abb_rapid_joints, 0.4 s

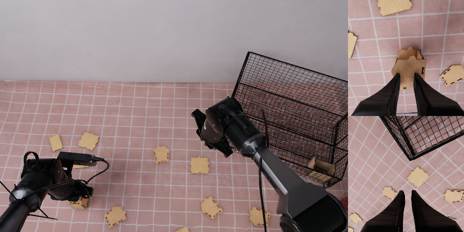R joints 29 108 -93 -2 69 83, 363 -87 154, 15 9 -98, -77 -62 -17, 11. L joints -2 84 -43 -4 52 6, 229 286 74, 0 1 -100, -10 -99 -1, 20. Camera 18 8 939, 47 0 -88, 0 -100 1
T_ROB_R: MoveAbsJ [29.4,108.2,-93.1,-1.6,68.7,82.6], vmax, fine, tool0;
T_ROB_R: g_MoveTo 11.4;
T_ROB_L: MoveAbsJ [-2.1,83.9,-43.0,-3.6,52.3,5.6], vmax, fine, tool0;
T_ROB_L: g_MoveTo 19.9;

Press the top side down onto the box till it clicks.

T_ROB_R: g_MoveTo 11.2;
T_ROB_L: MoveAbsJ [-2.8,82.9,-46.2,-3.5,58.0,4.1], vmax, fine, tool0;
T_ROB_L: g_MoveTo 18.6;
